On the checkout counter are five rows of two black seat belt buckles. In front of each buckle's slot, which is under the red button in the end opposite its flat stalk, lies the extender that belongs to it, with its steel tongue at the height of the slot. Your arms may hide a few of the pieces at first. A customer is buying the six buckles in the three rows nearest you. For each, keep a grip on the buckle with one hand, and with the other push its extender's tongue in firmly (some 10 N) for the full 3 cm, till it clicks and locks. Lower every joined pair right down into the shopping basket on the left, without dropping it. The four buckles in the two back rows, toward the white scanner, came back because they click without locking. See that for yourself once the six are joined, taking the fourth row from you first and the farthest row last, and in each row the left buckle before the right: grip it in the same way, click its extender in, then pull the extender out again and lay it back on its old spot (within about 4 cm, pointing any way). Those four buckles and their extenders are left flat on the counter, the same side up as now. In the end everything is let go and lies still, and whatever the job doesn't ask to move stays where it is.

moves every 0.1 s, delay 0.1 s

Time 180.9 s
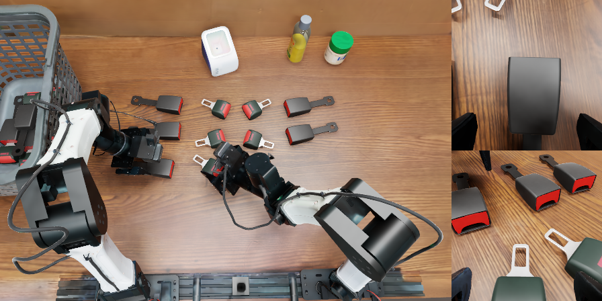C569 R497704316426545550555498583073 L456706318551586495484504401072

L501498502
hold
hold
hold
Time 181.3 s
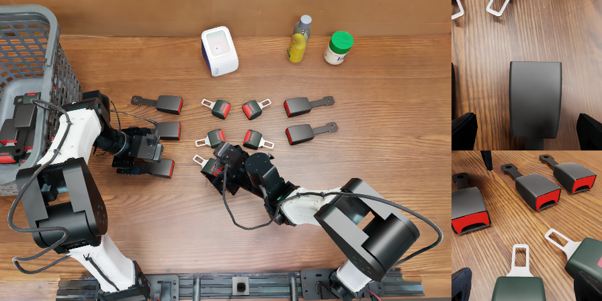C569 R497704316426545550555498583073 L457705318552585496484505401072

R501507499501499498500 L500506501499500499500
R502515498501498496500 L501513501497500497500
R502520497499498495500 L501520499495500497500
R503522497498499495500 L501522498494500498500
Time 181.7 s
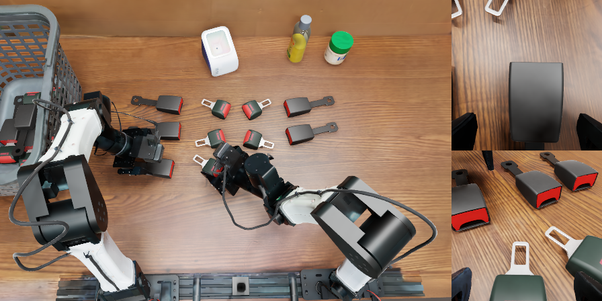C569 R497707316427546550555497584073 L457708318554584494483504401072

R503520497498499496500 L500520497494499498500
R503520497497499496500 L500520496494499498500
R504521497497500496500 L499521495493500499500
R505521497496500496500 L497521494493500501500
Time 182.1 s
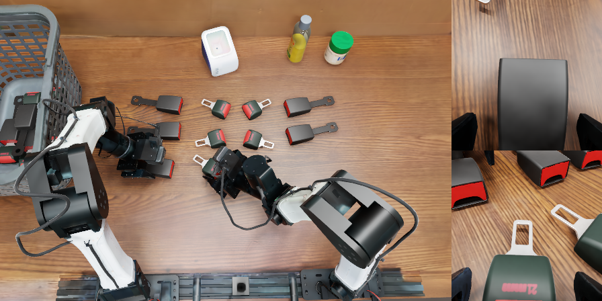C569 R498714315429551548554497584073 L458715317556582489483498401072

R506522496495501496500 L496520495494500502500
R506521495494502496500 L496518495495500502500
R505516496495501497460 L496515495495500503460
R506515496495501497460 L496514494495500503460
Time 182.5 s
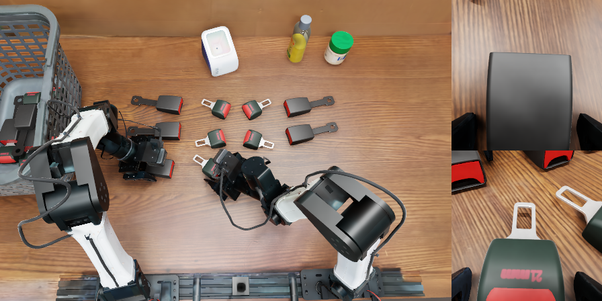C569 R498717314429554546554498584062 L458718317557581486483495402062

R508515497496502496480 L495513492494500504478
R509515497496502496481 L494513491494501504482
R509515497496502496481 L494514491494501504482
R509515497496502496481 L494514492494501504482
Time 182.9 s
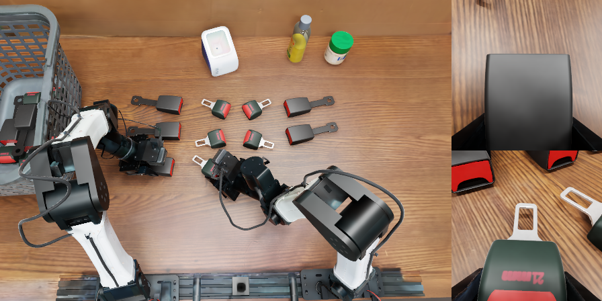C569 R497718314429554545553499585051 L459718317558581487483496401049

R505495501500502499490 L494491497500500504490
R500474504505501503490 L495469503506499505490
R497452505509500506490 L497448506512498504490
R494432506513499510490 L500427511519497502490
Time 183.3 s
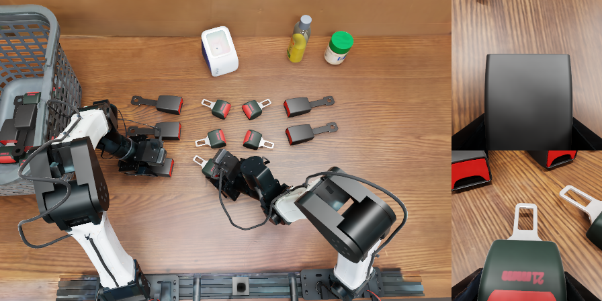C569 R498717314430555545554499584051 L458717317556582487482496402049

R496422490512492509490 L510423497516495498490
R502427471508486504490 L518431479508493495490
R504439462507483501490 L521447466502493493490
R503446460507481502490 L521459465500493493490
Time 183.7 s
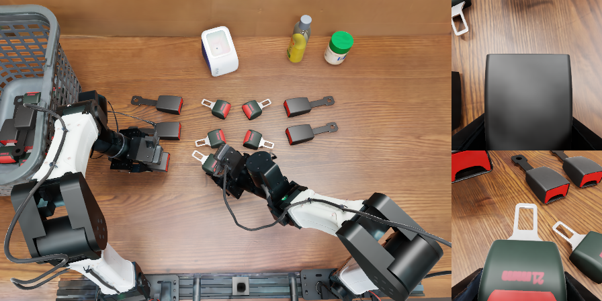C569 R499700311427552544550496587051 L459698313554584498484508402049

R502455459506481501490 L519464467501494494490
R501456460506481501490 L519466467501494494490
R498451462508481503490 L518467467501494494490
R496447467509482504490 L517469468501494494490
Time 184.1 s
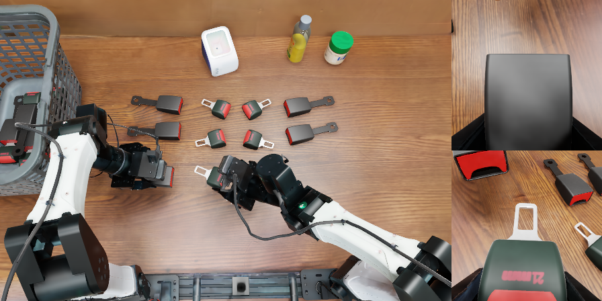C569 R503691299424557532536495593051 L463690301556583498488505401049

R496445467509482505490 L517470467501495494490
R498447465509482504490 L518471466501495494490
R500451461508482504490 L519471464501495493490
R497459472508485505490 L515477476501495494490
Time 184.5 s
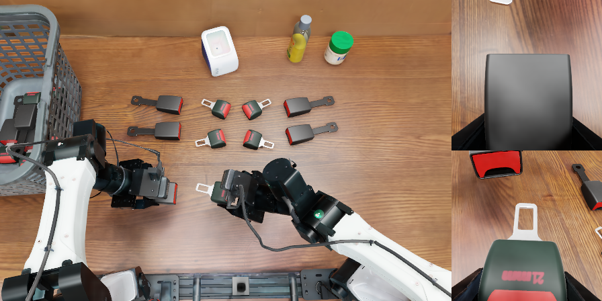C569 R505683288423561521521493597051 L467684289557582498490504401049

R496461476507487506490 L515479479501495494490
R497464476505488505490 L514481480500495494490
R498465475505488505490 L515480477500495494490
R497463478506488506490 L514481482501496494490
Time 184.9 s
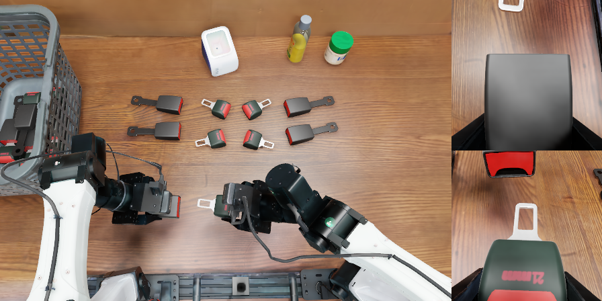C569 R506678280424563513511493599051 L469680281558581498493503400049

R496468484506490507490 L512485488501496494490
R495476488504493507490 L510490493500497495490
R495483490502496506490 L509493496499498496490
R496487491501497505490 L508494497499498496490
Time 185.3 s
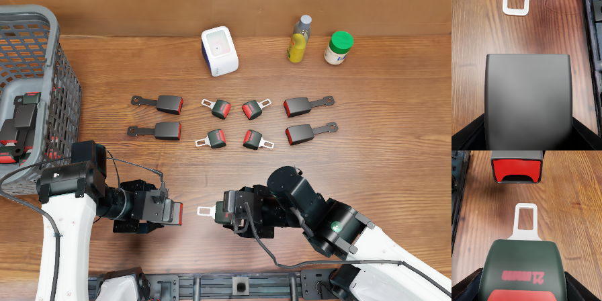C569 R506675276423563510505491599051 L471678277559581499493503400049

R497490492500498504490 L507495497499498497490
R498493493499499504490 L506496498498498497490
R498496493498499503490 L506496498498498497490
R499498493498500503490 L505497499498498498490
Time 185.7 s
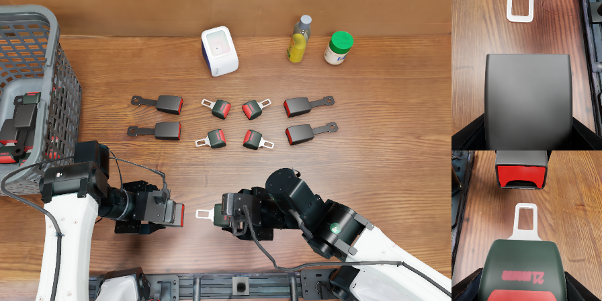C569 R506675275423563509504492600051 L472678277559581497493502400049

R499498494499500503490 L505497499499498498490
R499497495 L504496499499498498490
R499495496500499503490 L504496500499498497490
R499494496500499504490 L504495500500498497490
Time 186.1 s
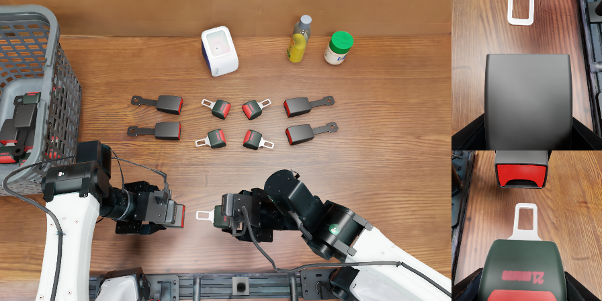C569 R506676275424564508505493600051 L472679276558581496492500400049

R499494496500499504490 L504495500500498497490
R499494496500499503490 L504495500500498497490
R499495496500498503490 L504495500500498497490
R499496496 L503495500
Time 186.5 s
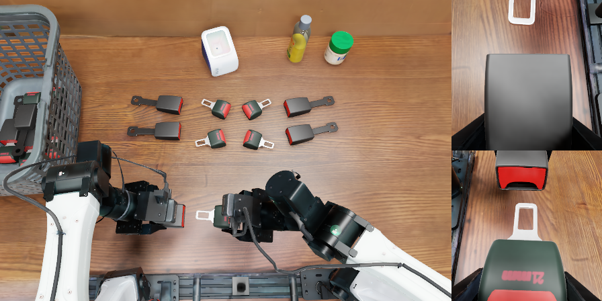C569 R506675274423563509505493600051 L472679276559581496493500400049

R499498497 L502496500
L501497500
L500498500
hold
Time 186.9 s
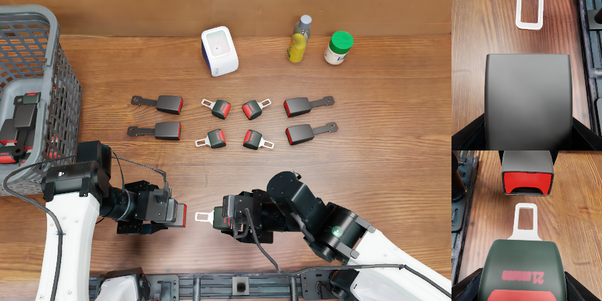C569 R506675274421561507504493600051 L473678276561579496494499400049

hold
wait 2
R500500499 L502499499500502500490
R499500497499500500490 L505499498
R498500496 L508499498500504500490
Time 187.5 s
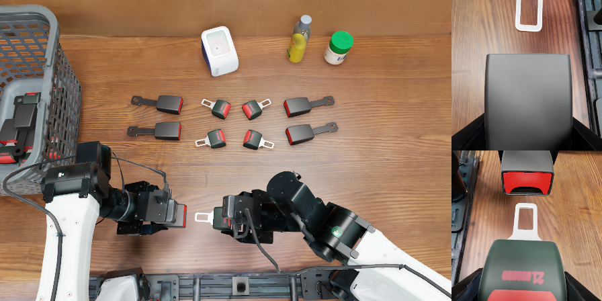C569 R505675273421561507504494600051 L473678276561579496494499400049

R499500497498501500490 L506499498
R499500497 L506499498500503499490
R499500497498501500490 L507499498500503499490
L506499498
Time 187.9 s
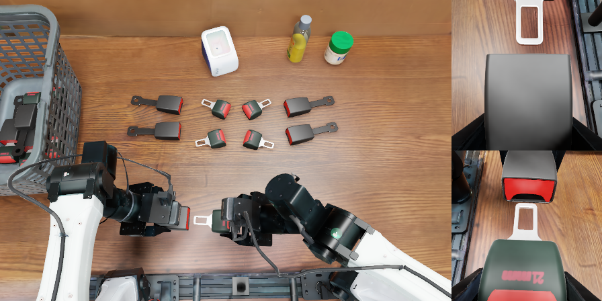C569 R505675272421561505503495600051 L475677275561579493490499400049

L504499499
L502500500
hold
hold
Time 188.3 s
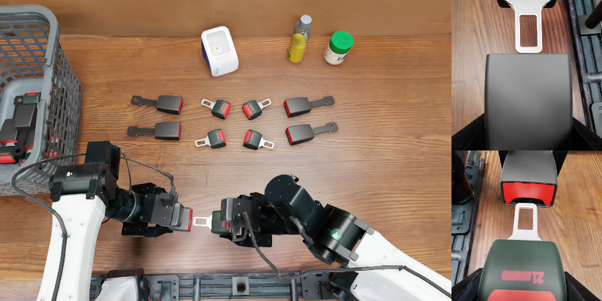C569 R505675271421561505503496600051 L476677274561579492489499401049

hold
hold
hold
hold
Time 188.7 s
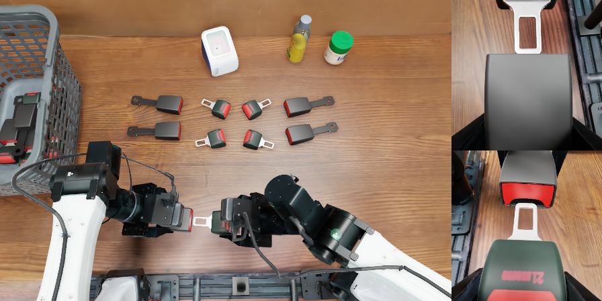C569 R505675271421561505504497600051 L477677274561579492489499401049

hold
R499499499498501500490 L503500499499500501490
R498499496496501500490 L505500497497501501490
R497499495495501500490 L507500496496500501490
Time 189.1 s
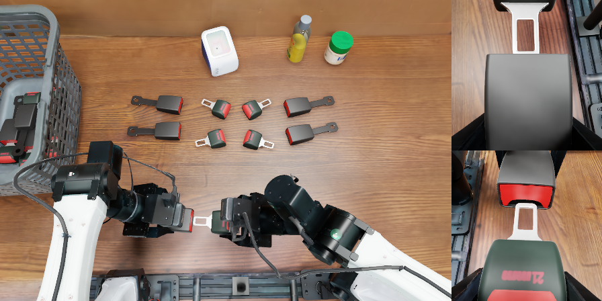C569 R505675271421561505504497600051 L477677274561579491488498401049

R497498495495502500490 L507500496496500501490
R497498495495501501490 L510498495495499499490
R496497495495501501490 L512496495495499497490
R494494494495500503490 L520489494494499491490
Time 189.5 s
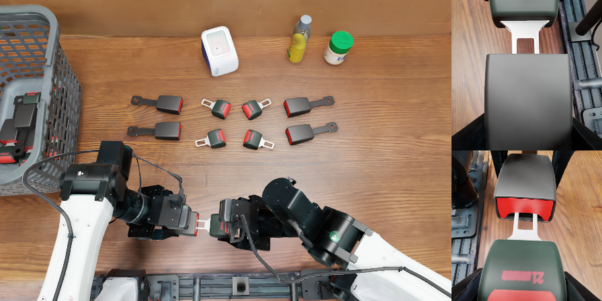C569 R504675269421561503505502600051 L480677272561578487486494401049

R491491492495499504490 L527484493494500486490
R489487493497498506490 L532477494494500480490
R487482494499496507490 L538470495495499473490
R484479495501495509490 L543462496495499467490
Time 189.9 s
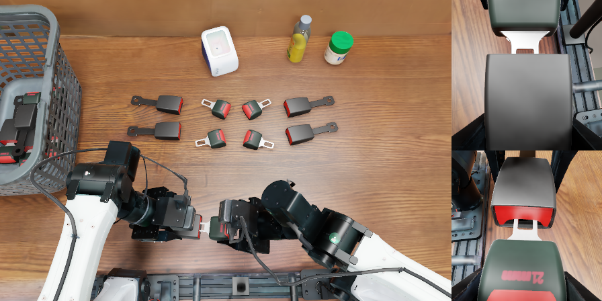C569 R504675268421562502507506600051 L482677271559579484486490401049

R482475495501494510490 L548455495494499461490
R483477495501494509490 L547455495495499462490
R484479495501494508490 L543458495495499464490
R489486496500496505490 L532469497496499474490
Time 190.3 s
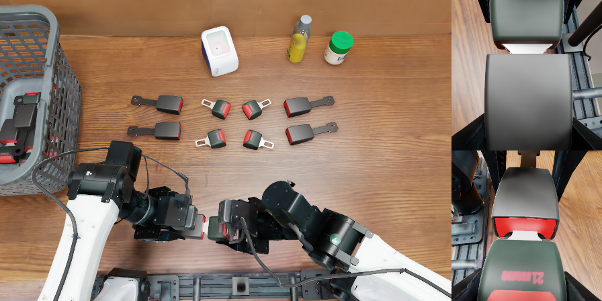C569 R503674268420560502507505600051 L483676270562577484487490401049

R493491497499497503490 L523480498497499482490
R495495498499498502490 L515487499498500488490
R497497499499499500490 L509492499499500493490
R498499500 L504496500499500496490
R498499500499499500490 L504497500499500497490
R499500500499500499490 L500500500500500500490
R500502500 L496502500500500502490
R501502500498500498490 L493504500500500504490
R501503501498500497490 L491506501500500506490
R501504501498501497490 L489508500500501508490
R502504501498501497490 L486509500501501510490
R503505501498501496490 L484511501501501512490
R503505501499501496490 L483511501501501512490
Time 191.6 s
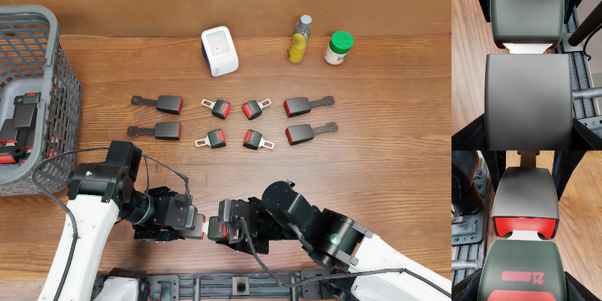C569 R503674268420560502507506600051 L483676270562577484487490401049

R503504502499501496490 L483511501501501512490
R503504502499501497490 L483511501501501511490
R502504502499501497490 L483511501501501511490
R503504502499501497490 L484511501501501511490
R503504502499501497490 L483511501501501511490
R503504502499501497490 L483511501501501511490
R503504502499501497490 L483511501501500511490
R503504502499501497490 L484511501501501511490
R502505503499501497519 L490507501499500506490
